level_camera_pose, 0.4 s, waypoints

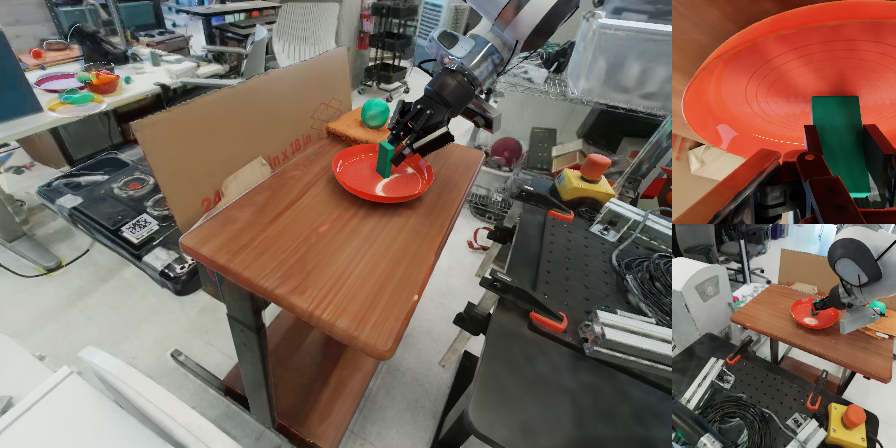R 117 277 528, -61 73 -29, 44 1 -90, 29. Camera 347, 4 64 76, 100 -6 0
R529569382439573471544501410029

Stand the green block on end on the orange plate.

R529569382439573471544501410058
